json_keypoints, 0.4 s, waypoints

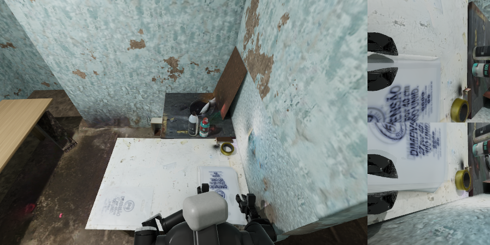R 339 -358 68, 77 -6 -64, -7 -100 0, 25. L 413 -82 63, 77 -5 -64, -7 -100 0, 24. Camera -59 78 1353, 67 -3 -75, -5 -100 0
{"right": {"points": [246.9, -351.4, 144.7, 340.6, -336.0, 68.0, 337.3, -380.8, 68.1]}, "left": {"points": [321.0, -76.1, 139.7, 411.4, -103.9, 62.8, 414.4, -60.5, 62.9]}}

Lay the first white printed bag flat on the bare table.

{"right": {"points": [253.4, -351.6, 135.1, 346.9, -334.7, 58.4, 344.4, -379.5, 58.6]}, "left": {"points": [330.9, -79.6, 133.2, 421.4, -108.1, 56.4, 424.2, -63.5, 56.3]}}
